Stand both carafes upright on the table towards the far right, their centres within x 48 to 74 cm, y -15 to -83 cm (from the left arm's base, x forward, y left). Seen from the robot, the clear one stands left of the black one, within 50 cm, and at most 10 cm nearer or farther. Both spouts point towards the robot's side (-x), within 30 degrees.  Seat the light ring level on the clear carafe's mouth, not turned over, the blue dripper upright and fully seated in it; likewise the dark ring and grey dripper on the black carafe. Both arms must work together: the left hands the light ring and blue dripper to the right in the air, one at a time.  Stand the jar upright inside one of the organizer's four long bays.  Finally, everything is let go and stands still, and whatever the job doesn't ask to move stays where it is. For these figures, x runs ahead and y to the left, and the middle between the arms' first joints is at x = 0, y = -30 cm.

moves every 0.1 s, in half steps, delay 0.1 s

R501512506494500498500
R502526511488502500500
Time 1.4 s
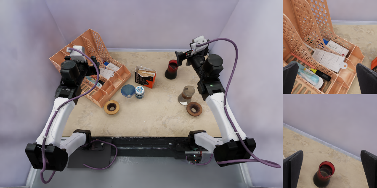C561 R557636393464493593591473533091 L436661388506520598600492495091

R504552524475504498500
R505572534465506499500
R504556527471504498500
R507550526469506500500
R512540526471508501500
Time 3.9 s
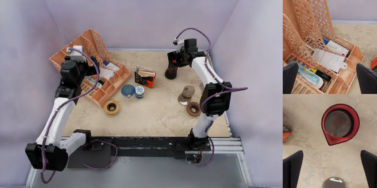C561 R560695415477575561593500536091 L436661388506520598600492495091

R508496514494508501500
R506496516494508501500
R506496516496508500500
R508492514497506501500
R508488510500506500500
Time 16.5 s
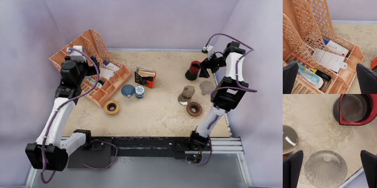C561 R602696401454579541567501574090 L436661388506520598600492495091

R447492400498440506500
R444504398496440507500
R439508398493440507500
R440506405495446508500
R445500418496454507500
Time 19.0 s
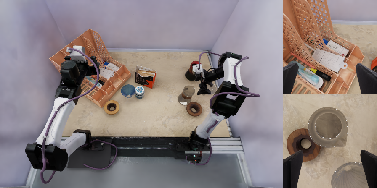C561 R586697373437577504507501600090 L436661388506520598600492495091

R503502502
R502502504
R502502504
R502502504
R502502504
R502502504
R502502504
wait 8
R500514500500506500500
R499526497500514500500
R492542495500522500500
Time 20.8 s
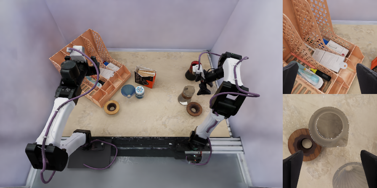C561 R586699373437577504508502600090 L436661388506520598600492495091

R484544495503528499500
R473530504510522499500
R469518516513516499500
R463512521513508501500
R461512520511504502500
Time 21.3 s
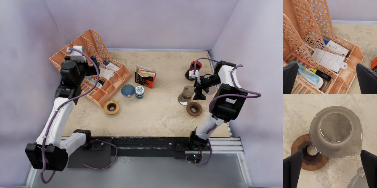C561 R584708370439579508520505598090 L436661388506520598600492495091

R471504515510502504500
R475498513510502504500
R476494511510502504500
R472496506508500505500
R471496505508500505500
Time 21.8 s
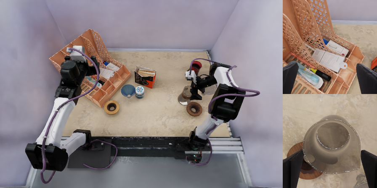C561 R581712372440579509521505598090 L436661388506520598600492495091

R470496507508500505500
R472496506508500505500
R475492506508500505500
R481490504508500505500
R485486505508500505500
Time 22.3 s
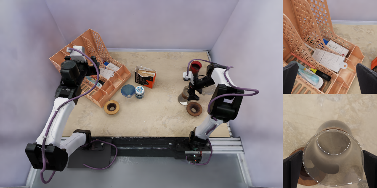C561 R578714372440579509521505598090 L436661388506520598600492495091

R485484505508498505500
R485484502508498505500
R485484502508498505500
R486486503507498504500
R490492501
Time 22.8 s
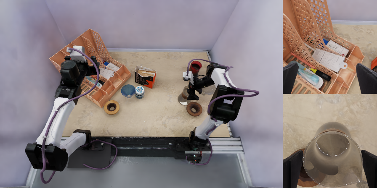C561 R577713372439578511521503598090 L436661388506520598600492495091

R494498501
hold
hold
hold
R501502498498500499460
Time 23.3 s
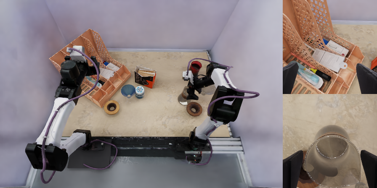C561 R576712373438577512521501598090 L436661388506520598600492495091

R501502498498500499460
R501502498498500499469
R501502498500500500480
R503502499500500500480
R503502499500500500480
R494482513
R486460526
R477436547
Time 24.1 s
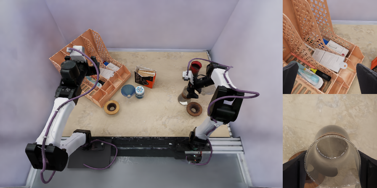C561 R576711373438577512521502598071 L436661388506520598600492495091

R470416566501504498490
R475434562498520499490
R481460545494534501490
R489484536490550501490
R494488546496558500490
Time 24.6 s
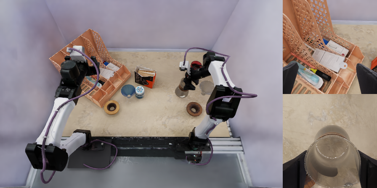C561 R570701381438577515526502596071 L436661388506520598600492495091

R495488556502562497490
R495484561507564497490
R497480569510566495490
R499478573510568495490
R501478577510570495490
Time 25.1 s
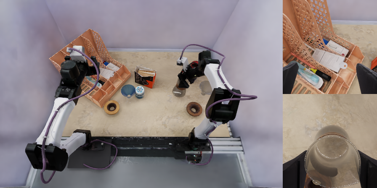C561 R566703386446579529556508583071 L436661388506520598600492495091

R502476579513570494490
R503476578515572495490
R504474580516572494490
R504472580516572494490
R505470581518572495490
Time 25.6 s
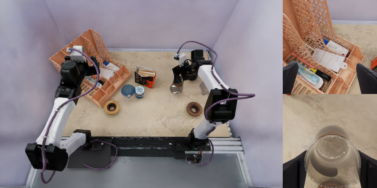C561 R563704394462582543581507558071 L436661388506520598600492495091

R508470585518574495490
R507472590518574495490
R507472597518574495490
R506466599520574494490
R506460599523574493490
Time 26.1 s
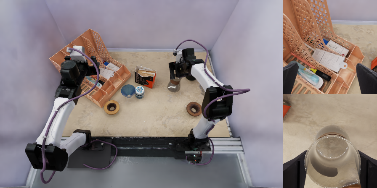C561 R561706400482585550596505526071 L436661388506520598600492495091

R507458597523574493490
R508458592523574493490
R509464586520576494490
R512468579517576492490
R513470572515576491490
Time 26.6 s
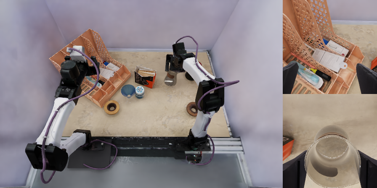C561 R557705412503583555600502491071 L436661388506520598600492495091

R514472568515576491490
R516474560514576490490
R519482552514570490490
R520492546512564489490
R526506530512546489490
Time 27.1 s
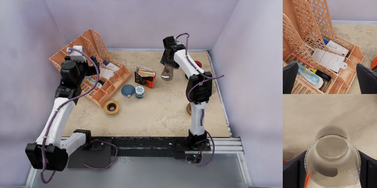C561 R554705421524583551590501456071 L436661388506520598600492495091

R528510523510532488490
R529508518513522487490
R528506520513516487490
R525512521511512486490
R522508526513510487490
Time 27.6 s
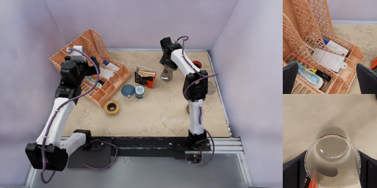C561 R555710421530584545584499445071 L436661388506520598600492495091

R520504529516510489490
R520506529516510489490
R521508527515510488490
R520506520512508489490
R519506515508508491490
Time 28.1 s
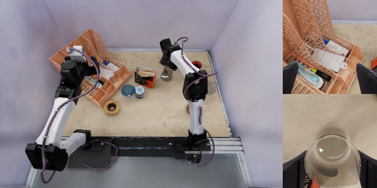C561 R555711423532582548583500444071 L436661388506520598600492495091

R519506512506508490490
R518506509504508490490
R518506509504508490490
R518506509504508490490
R518506509504506490490
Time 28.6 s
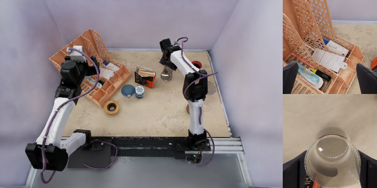C561 R555711424532581549583501444071 L436661388506520598600492495091

R518504509504506490490
R515504507503504492490
R510504506
R505504503
R503504502
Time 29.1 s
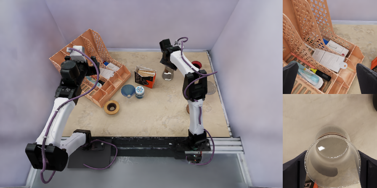C561 R557711425537579550581499441071 L436661388506520598600492495091

R501504498
R501504498
R499504497
R501504498
R499504497497498501520
R499504497497498501520
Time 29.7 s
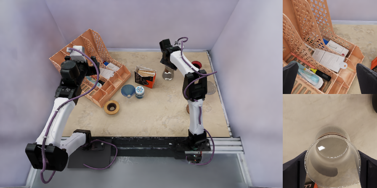C561 R557712425537578550581499441071 L436661388506520598600492495091

R498504496497498501518
R497496498
R497490498
R498488499
R498488499
R491468492
R485446483
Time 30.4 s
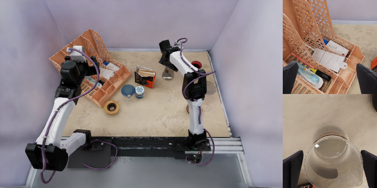C561 R557714424538579548581497441090 L436661388506520598600492495091

R482412469
R474376462507500504500
R490370449510500506500
R511374434513500506500
R530394427511502505500
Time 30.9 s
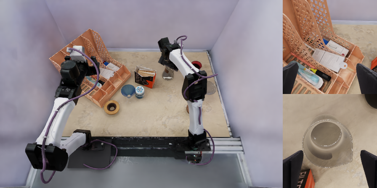C561 R556705419538580546582494443090 L436661388506520598600492495091

R543430421508500505500
R545464425504500505500
R553488424
R536486459506500506500
R530488464510498506500
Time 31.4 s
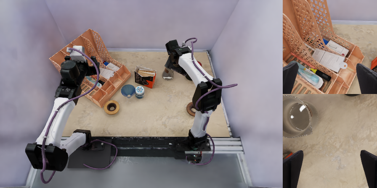C561 R565697401538581545582493443090 L436661388506520598600492495091

R528494463514496509500
R537510445510494506500
R530498464512496507500
R526494474515496507500
R526502474515496507500
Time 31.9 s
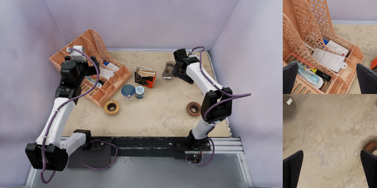C561 R572700390537582544582493443090 L436661388506520598600492495091

R533520455510496506500
R528508468510496506500
R527504472515496507500
R526506474515496507500
R535520456510496506500
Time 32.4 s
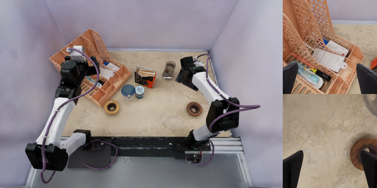C561 R579704380536582545583495444090 L436661388506520598600492495091

R526510469510496506500
R524510473511494505500
R525514471511494505500
R535524456510494504500
R528514471510496504500
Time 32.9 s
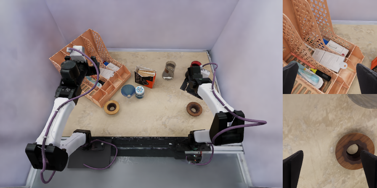C561 R586710369534583545583495445090 L436661388506520598600492495091

R527512472511494505470
R527514472511492505470
R533524459508492505477
R526516469510494504500
R518510483510492504500
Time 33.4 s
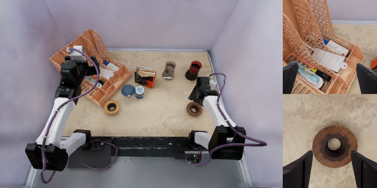C561 R594716357534583544583496444060 L436661388506520598600492495091

R513510491511490502500
R514510490510492504500
R515508491510494504500
R511502498511494502500
R508502503511492502500
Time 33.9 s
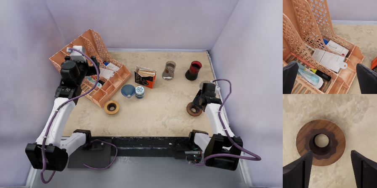C561 R598719351532583545583497445060 L436661388506520598600492495091

R502500508509494501500
R502498508509494501500
R504498509509496501500
R507500504509496501500
R508502503509496501500
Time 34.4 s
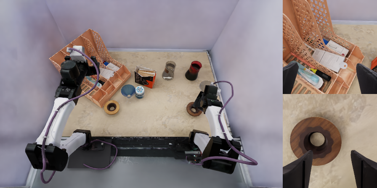C561 R600720349531583545584497447060 L436661388506520598600492495091

R505498508509496501500
R499496513511496502500
R498494518511496502500
R498494518511498502500
R499492516509498501500
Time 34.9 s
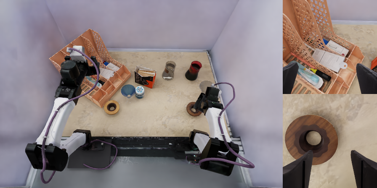C561 R601721348531583546585498447060 L436661388506520598600492495091

R499492516509498501500
R500494514509498501500
R500496512506500502500
R500498507
hold
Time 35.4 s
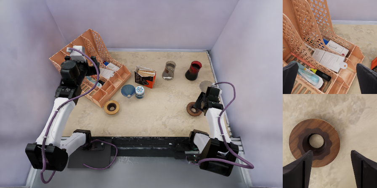C561 R601720349530582549585500448060 L436661388506520598600492495091

hold
hold
hold
R502524501
R505546503
R505562503
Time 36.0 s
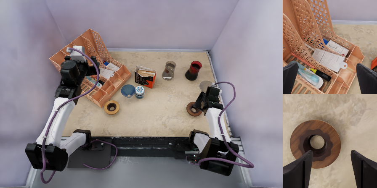C561 R601722350530582549585500448060 L436661388506520598600492495091

R505564503
R505550510
R505542515509498496500
R506524516509498496500
R505510515507500497500
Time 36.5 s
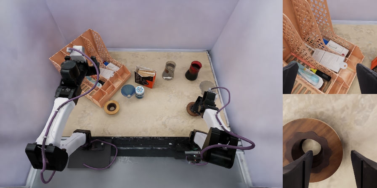C561 R600734348529584547585500447060 L436661388506520598600492495091

R505496515507500497500
R504496509
R504496505
hold
hold
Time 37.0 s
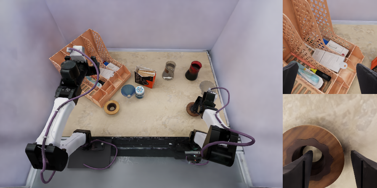C561 R601735350530582549585501448060 L436661388506520598600492495091

hold
R501500498500500500460
R501500498500500500460
R501500498500500500464
R501500498500500500482
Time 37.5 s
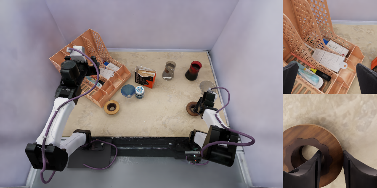C561 R601735350530582549585501448032 L436661388506520598600492495091

R501500498500500500482
R501500498500500500482
R498476499
R498452499
R500416512
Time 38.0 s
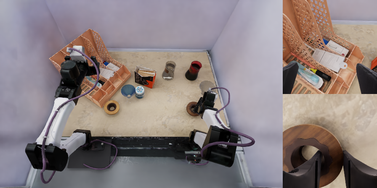C561 R601734350530582549585501448032 L436661388506520598600492495091

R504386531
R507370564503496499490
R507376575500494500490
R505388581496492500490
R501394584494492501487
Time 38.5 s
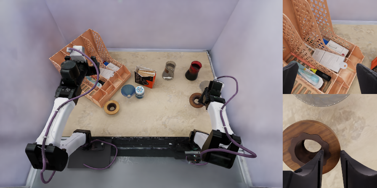C561 R604713360531579553585502448020 L436661388506520598600492495091

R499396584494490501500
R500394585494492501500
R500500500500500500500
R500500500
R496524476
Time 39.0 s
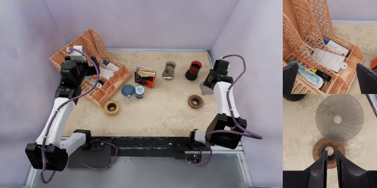C561 R606698374530578555587502450013 L436661388506520598600492495091

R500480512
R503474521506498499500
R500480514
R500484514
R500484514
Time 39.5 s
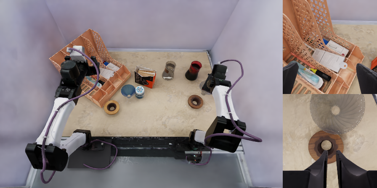C561 R605701371529579553587501451013 L436661388506520598600492495091

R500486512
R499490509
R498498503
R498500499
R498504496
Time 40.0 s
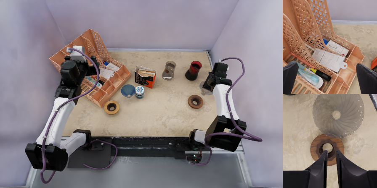C561 R605698373529578555587502451013 L436661388506520598600492495091

R498502496
R498502496
R499524490500502500540
R502546482497502501540
R503568476497504501537
R503576473497504501508
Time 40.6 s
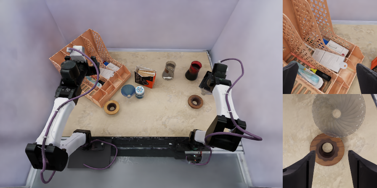C561 R605702372529579554587502451053 L436661388506520598600492495091

R506562480503504499505
R506544490506504499500
R508530495508504498500
R506518499508502498500
R505520496507502497500
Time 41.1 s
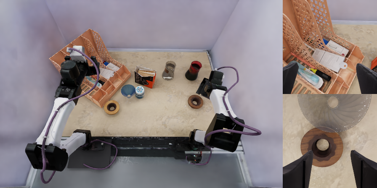C561 R605712368529582550586501450059 L436661388506520598600492495091

R503520495506502499500
R503522492
R504522490
R504524490
R504524490
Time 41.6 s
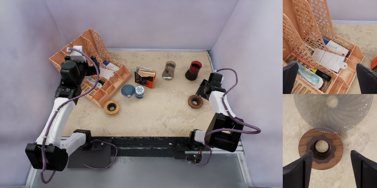C561 R605715368529581551586501449059 L436661388506520598600492495091

R503518492
R503510495
R502506497
R502506497
R502506494
